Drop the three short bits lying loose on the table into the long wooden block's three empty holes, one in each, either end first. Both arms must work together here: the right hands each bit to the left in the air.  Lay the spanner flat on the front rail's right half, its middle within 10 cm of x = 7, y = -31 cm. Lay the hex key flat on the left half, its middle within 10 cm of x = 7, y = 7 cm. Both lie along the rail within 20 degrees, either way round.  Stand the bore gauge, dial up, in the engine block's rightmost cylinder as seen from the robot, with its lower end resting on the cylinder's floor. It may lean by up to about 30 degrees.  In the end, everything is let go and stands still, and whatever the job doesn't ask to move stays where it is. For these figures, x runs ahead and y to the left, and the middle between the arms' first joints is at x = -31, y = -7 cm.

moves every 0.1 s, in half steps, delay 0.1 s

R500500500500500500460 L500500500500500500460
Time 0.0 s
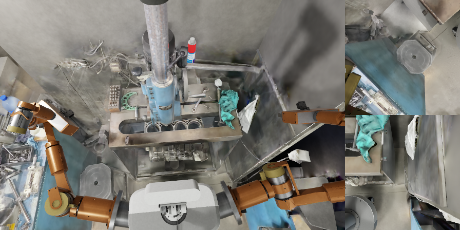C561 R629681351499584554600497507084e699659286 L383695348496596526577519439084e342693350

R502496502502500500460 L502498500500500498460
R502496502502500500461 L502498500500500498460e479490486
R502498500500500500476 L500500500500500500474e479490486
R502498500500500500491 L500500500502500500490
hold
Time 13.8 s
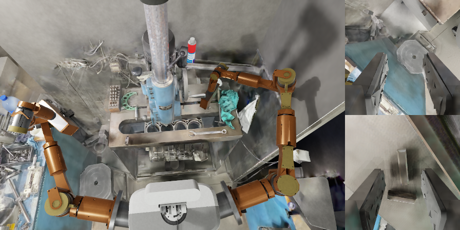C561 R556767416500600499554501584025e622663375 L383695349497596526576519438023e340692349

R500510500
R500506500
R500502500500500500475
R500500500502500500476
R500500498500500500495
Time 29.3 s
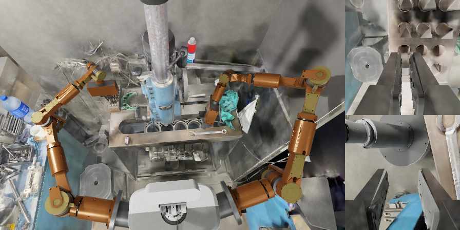C561 R543732360477589460519545587020e632639360 L401747416500600500600500508005e349692353

L500508500
L500508500
L500508500
L500506500
L500504500
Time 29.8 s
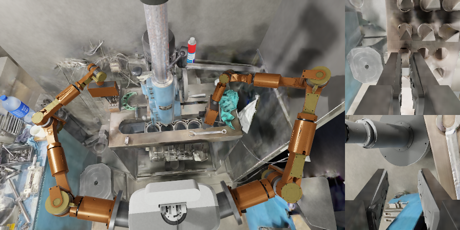C561 R543732360477589460519545587020e632639360 L401749416500600500600500508005e349693353

L500504500
L500506500
L500506500
L500504500
L500504500
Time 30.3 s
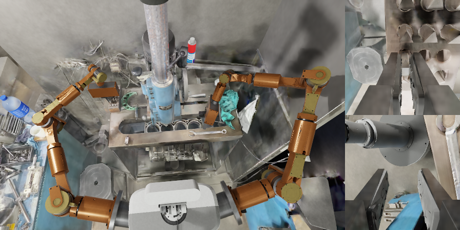C561 R543732360477589460519545587020e632639360 L401750416500600500600500508005e349694353

L500506500
L502506500
L500504500
L500504500
L500506500
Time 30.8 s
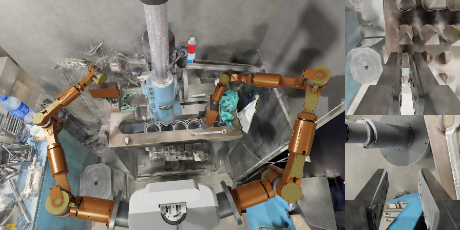C561 R543732360477589460519545587020e632639360 L401751416500600500600500508005e349694353

hold
hold
hold
hold
L500498500500500500520
L500498500500500500520
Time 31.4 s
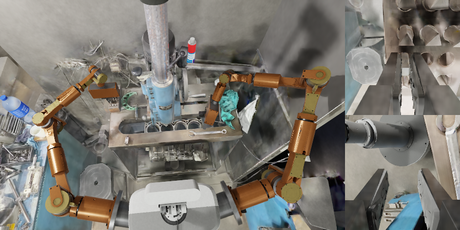C561 R543732360477589460519545587020e632639360 L401752416500600500600500508016e349694353

L500494500500500500508
L500492500
L500476498
L500464494
L502476496
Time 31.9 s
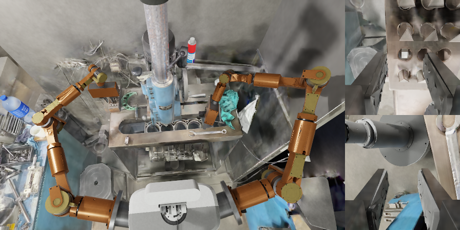C561 R543732360477589460519545587020e632639360 L402748416500600500600500507024e349693353

L502492500
hold
hold
R501504510502502498500e498502502
R501514538506506495500e495516512
R500528574513512491500e492534525
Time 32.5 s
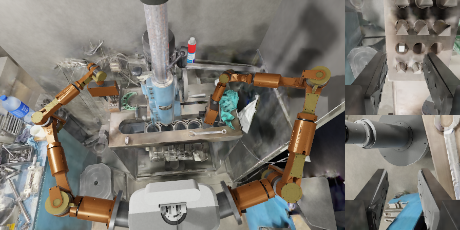C561 R543733364478590462522543588020e632642362 L402747416500600500600500507024e349692353

R503542607517518487500e489550533
R511550631519524486500e487560539
R520558648519530484500e487572541
R532564653520536482500e487578541
R546570654520542480500e489584537
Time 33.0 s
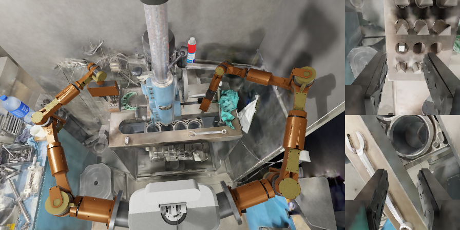C561 R547746400485597484549522584020e629657370 L402747416500600500600500507024e349692353

R561570641518544479500e491580531
R566566622514542481500e494574526
R567562596509538483500e494566520
R557548569507530487500e497550512
R535528537505518492500e500528506
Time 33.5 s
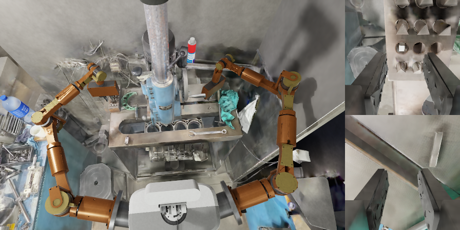C561 R565763431499600500579501561020e628674377 L402747416500600500600500507024e349692353

R513512513500506498500e500512502
hold
hold
hold
hold
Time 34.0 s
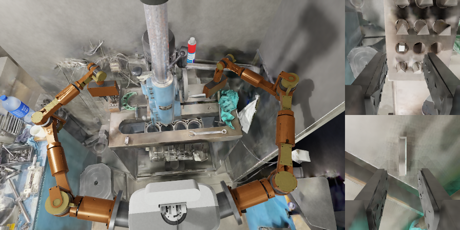C561 R565764431500600500580500560020e627677377 L402747416500600500600500507024e349692353

R500510502
R498518502
R498522502
R500522502
R500512500
R500504500
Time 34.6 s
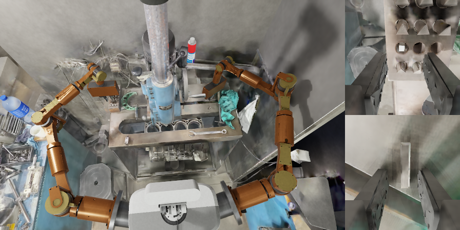C561 R565768432499600499580501560020e627679378 L402747416500600500600500507024e349692353

R500502500500500500480
R500500500500500500480
hold
hold
hold
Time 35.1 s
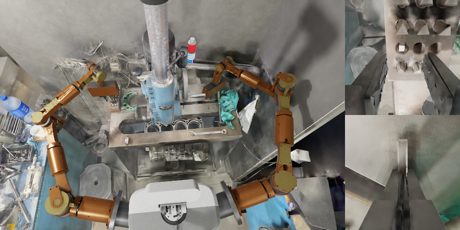C561 R565768432499600500580501560000e627678378 L402747416500600500600500507024e349692353

hold
R500478500
R500458500
R501452490506498496500
R501452482511496493496
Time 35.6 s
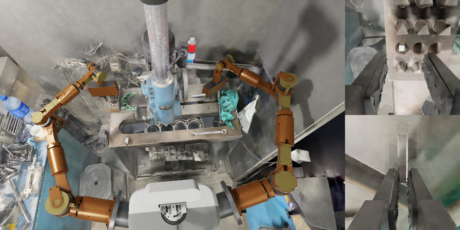C561 R564762430500600501580499560004e628674377 L402747416500600500600500507024e349692353

R502452470519494489496
R504456456525490488496
R504456450525488486496
R506456452527490484496
R504456452527490486496
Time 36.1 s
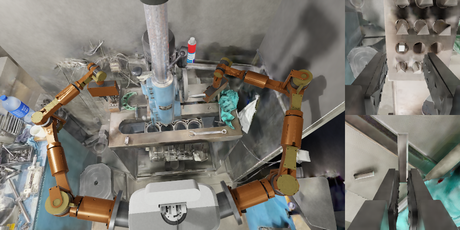C561 R565751419512597522573477564004e632661372 L402747416500600500600500507024e349692353

R502458450525488486496
R502456452527488484496
R502456452527488484496
R500472472515492491496
R500492494
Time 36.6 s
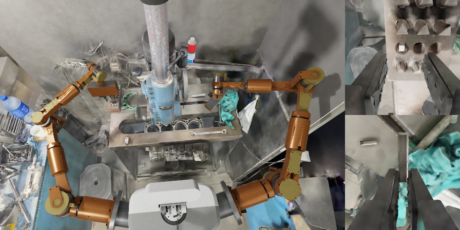C561 R566740408520588544563455562004e631650367 L402747416500600500600500507024e349692353

hold
hold
R495504494498496500496e498498500
R478514478492486501496e494492498
R457524456484474505496e488486495
R441532435477464506496e485480493
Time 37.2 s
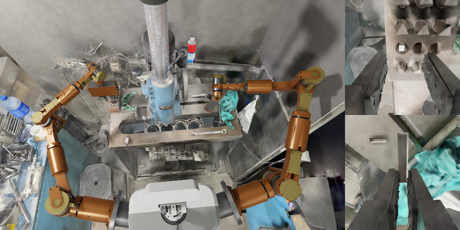C561 R562743403514591540557460572004e630647366 L402747416500600500600500507024e349692353

R431536416473456510496e481474490
R424536402471450514496e479470488
R422528393473450516496e477468486
R424522392474452520496e473466484
R428512396476458522496e475466484
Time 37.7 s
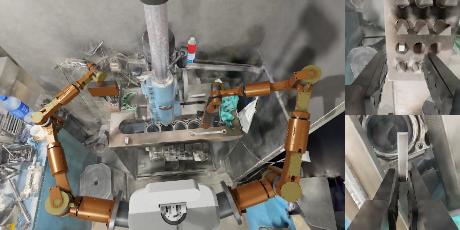C561 R542752377487598515521487597004e624640363 L402747416500600500600500507024e349692353

R435502406482464523496e475466482
R442496423488470523496e477468482
R449492438490476521496e479472482
R459492457495482518496e483478487
R470492472497488514496e487482489
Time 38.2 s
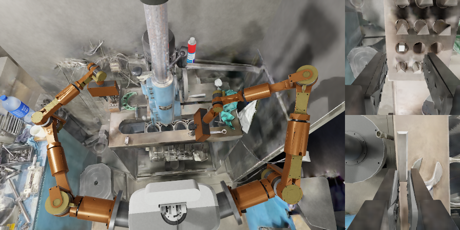C561 R526751357466594498495500600004e619633359 L402747416500600500600500507024e349692353

R483494485499494508496e493488491
R494498496e498496498
hold
hold
hold
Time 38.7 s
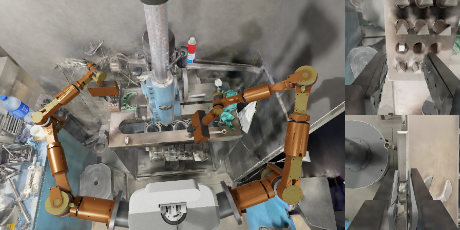C561 R524750355463593497492501600004e618631358 L402747416500600500600500507024e349692353

hold
L509500493e500498500
L532498475500500498500e500496500
L560494449498500496500e498494500
L579492420496500494500e498490498
L589494393496502494500e496488498
L587498369494504496500e496486498
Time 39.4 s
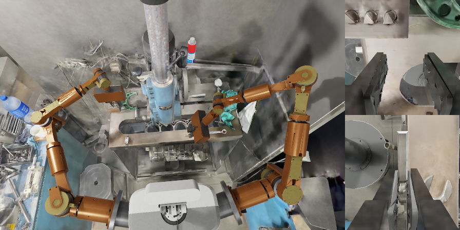C561 R524750355463593497492501600004e618631358 L419746398504600498600496508024e349690353

L574502349490502497500e498484498
L557506340488500499500e498486498
L537510338490502503500e498486498
L516512351489502507500e498486498
L500510374491500507500e498490498
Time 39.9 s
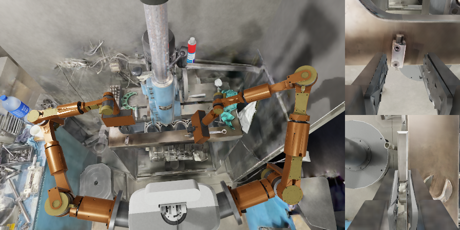C561 R524750355463593497492501600004e618631358 L432748356502599488600498508024e348687352

L492508403494500505500e496492498
L493506443e498496498
L498504480e500498500
hold
hold
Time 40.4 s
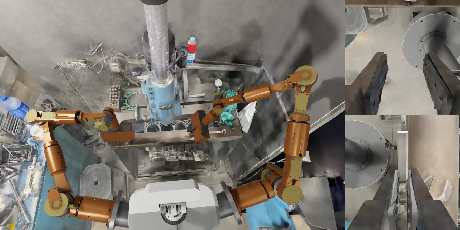C561 R524750355463593497492501600004e618631358 L431749342500599484600501508024e348686352

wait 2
L510504503e504504502
L535514511503500490500e511520507
L566528521506500478500e515542511
L596540526508500471500e523562516
L624542528509498463500e533578517
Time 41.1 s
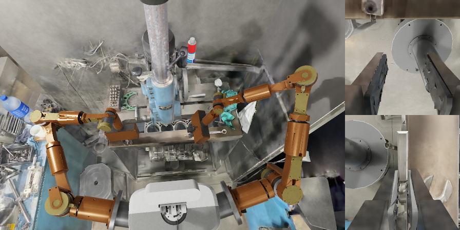C561 R524750355463593497492501600004e618631358 L444754347514598490599487508024e351695354

L646540526510500455500e537596513
L661530523510500449500e542608507
L661514515508498445500e540618497
L658498509509498441500e539622487
L646482506507498440500e540620479
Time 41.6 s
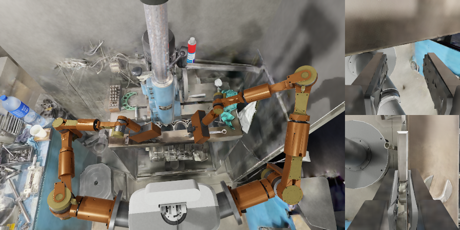C561 R524750355463593497492501600004e618631358 L486759354559580500580441505024e361721354

L632468503507498442500e540618471
L608460501506496448500e539606465
L586458499504496454500e535594463
L562460497503496462500e527576464
L540470499504496472500e518554471
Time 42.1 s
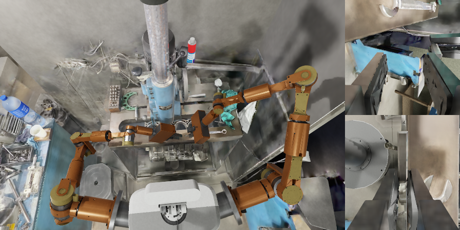C561 R524750355463593497492501600004e618631358 L514748355589545506545411503024e370746347

L522482498501498484500e511532483
L508494499e505512492
hold
hold
hold
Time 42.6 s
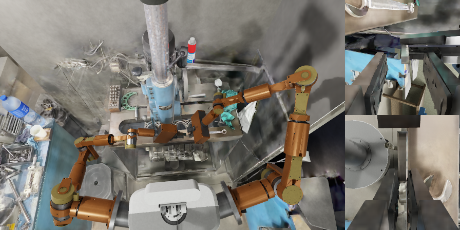C561 R524750355463593497492501600004e618631358 L517746354592538507538408503024e373752344

hold
L506502502
L512506503
L516506501
L516506501
L508504501500500500476
L502502500500500500476
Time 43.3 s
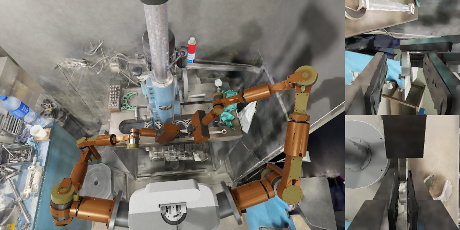C561 R524750355463593497492501600004e618631358 L520747355592538507538408503005e375753344

R500500500500500500516 L500500500500500500495
R500498500500500500516
R504494500500500500506 Le506512495
R506492500 Le507512493
R512478503498500500500 L494488498
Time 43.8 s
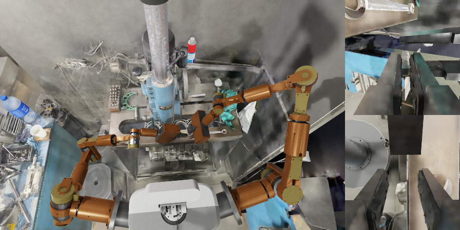C561 R525750355463593497492501600020e620631358 L520747355592538507538407503005e375753344

R517462507496500498500 L488476495
R525460512486504495500 L486472497
R533464513477506490500 L486472497
R537466511473506488500 L484470497
R537466511471506488500 L484468497
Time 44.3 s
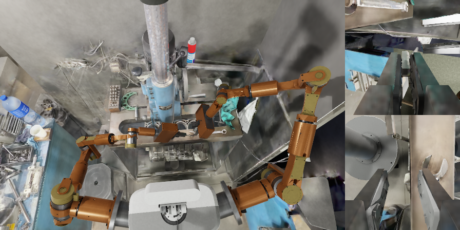C561 R533740357470594483495516599020e628634358 L517740354592538507538407503005e374751346

R539468513471506490500 L486468497
R539468513471506490500 L484468497e502498502
R537468511473504488500 L484470497e502500500
R537466511471504488500 L484470497
R522482506483504493500 L492482499
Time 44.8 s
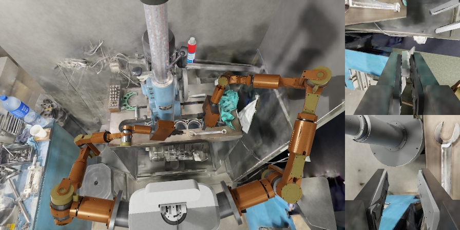C561 R543731361479589460503542591020e632638360 L513732353592538507538407503005e373748347

R504496502 L498494500
hold
hold
L496506500500500504496e500498502
L484524497499502514496e491480509
L466544493498506528496e482454521
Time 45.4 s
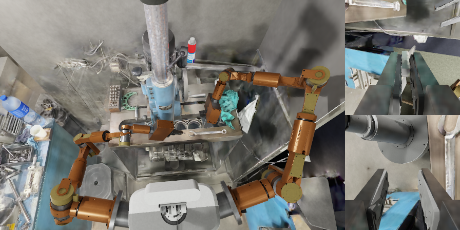C561 R544731361479588458504544590020e632639360 L512734352591542507542409503005e371743349

L444560493499506540496e474432528
L418570493498506550496e465412531
L390570495495506558496e460396529
L366560497493504562496e456388523
L346544496493504564496e455382514
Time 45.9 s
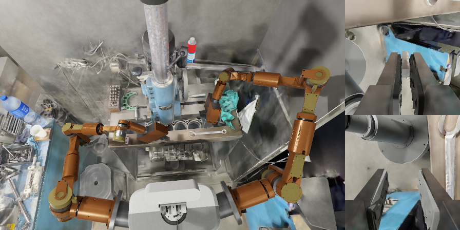C561 R544731361479588458504544590020e632639360 L487752350560580499580440504005e363721355

L334522493491502563496e455382504
L331504486489500559496e456388494
L341484481490500551496e457398486
L359474479490500545496e463414483
L384470477489500537496e471430484
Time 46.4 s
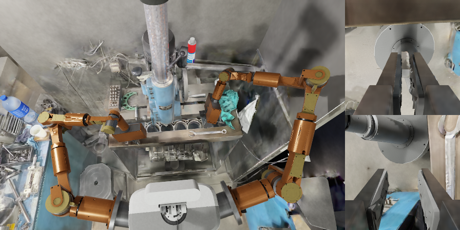C561 R544731361479588458504544590020e632639360 L443753346512599489599489508005e352695355

L413470481492500525496e475450484
L453482488495500514496e485472489
L482492495e494490496
hold
hold
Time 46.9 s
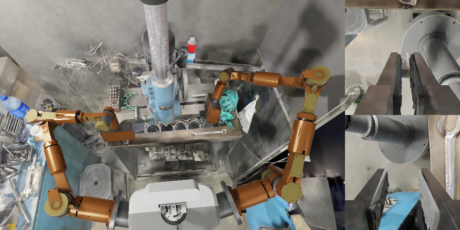C561 R544731361479588458504544590020e632639360 L431749343500599485600502509005e348685352

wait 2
L501498510500500498496e500502500
L507494543504500496496e500504500
L509490585506502495496e506506504
L506486619508502495496e508506505
L494482644510500495496e509508507
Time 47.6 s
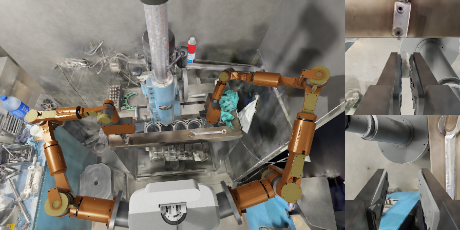C561 R544731361479588458504544590020e632639360 L432746360503599489600498507005e349686352

L477482659510498497496e509510507
L457486661510498499496e511510507
L439490658510500503496e511510507
L424494640508498505496e511510507
L418498616506496504496e508510505
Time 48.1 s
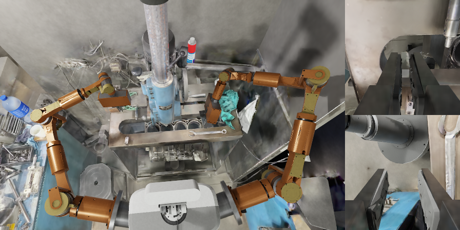C561 R544731361479588458504544590020e632639360 L419743402503600498600497507005e351688354

L420502592504498506496e508510505
L439502561e508506505
L463502533e504504502
L485500511e502502502
hold
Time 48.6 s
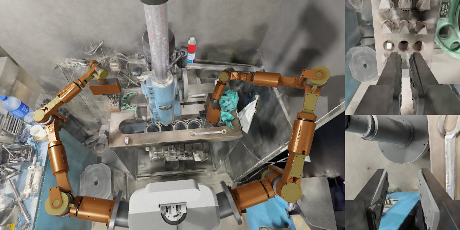C561 R544731361479588458504544590020e632639360 L405743416500600500600500508005e352690355

hold
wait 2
L500508500
L500514502
L500514502
L502510500
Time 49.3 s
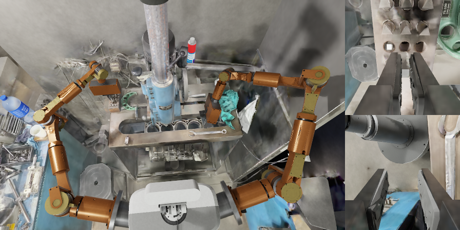C561 R544731361479588458504544590020e632639360 L405745417500600500600500508005e352691355

L500508500
L500510500
L500510500
L500508500
L500508500
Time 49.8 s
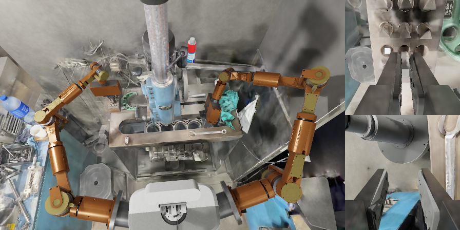C561 R544731361479588458504544590020e632639360 L405747417501600500600499508005e352692355

L500508500
L500506500
L500504500
L500506500
L500506500
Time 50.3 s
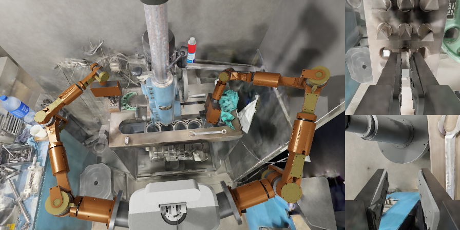C561 R544731361479588458504544590020e632639360 L405749417501600500600499508005e352693354

L500504500
L500504500
L500506500
L500506500
L500504500
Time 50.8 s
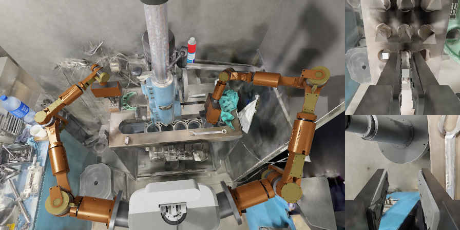C561 R544731361479588458504544590020e632639360 L405750417501600500600500508005e352694354

L500504500
L500506500
L500506500
hold
hold
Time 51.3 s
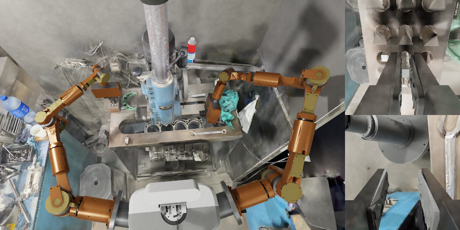C561 R544731361479588458504544590020e632639360 L405751417500600500600500508005e352694354

hold
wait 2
L500500500500498502520
L500500500500500502520
L500494500500500500508
L498490500
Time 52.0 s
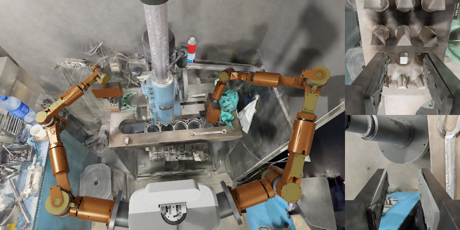C561 R544731361479588458504544590020e632639360 L406751417500600500600500508024e352694355

L500478496
L500466494
L500476496
L500492498
hold
